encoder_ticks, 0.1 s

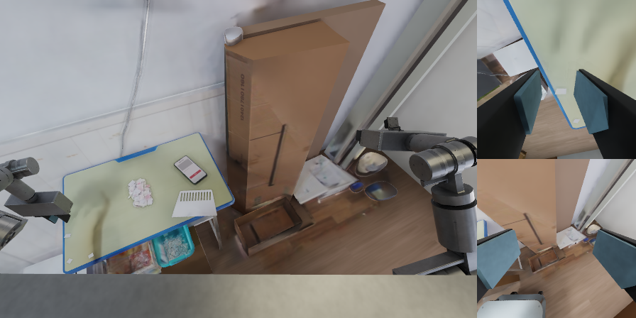R joints 127 -88 70 103 -2 -91 -159, 542 -399 372, 76 0 -65, -2 -100 -2, 82. L joints -129 -65 120 -15 -47 56 17, 417 663 63, -2 0 -100, 6 -100 0, 34. Torso joints 119. Base. Camera 73 0 859, 62 0 -79, 0 -100 0
3495,1051,2847,3226,2025,1010,240,82,577,1308,3417,1873,1514,2684,2236,34,119,0,0,2048

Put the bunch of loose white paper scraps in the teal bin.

3495,1051,2847,3226,2025,1010,240,82,577,1309,3427,1873,1504,2677,2236,33,119,0,0,2048
